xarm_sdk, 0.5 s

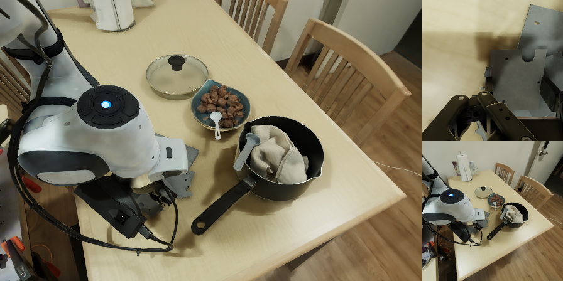R 381 -93 16, 7 11 -99, -52 85 6, 58. Camera 372 -392 586, 27 55 -79, 92 -40 4
arm.set_servo_cartesian([380.6, -93.3, 16.3, 176.4, 6.6, -149.2])
arm.set_gripper_position(561)

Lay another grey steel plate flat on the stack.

arm.set_servo_cartesian([378.1, -92.5, 17.4, 176.0, 6.4, -149.3])
arm.set_gripper_position(443)
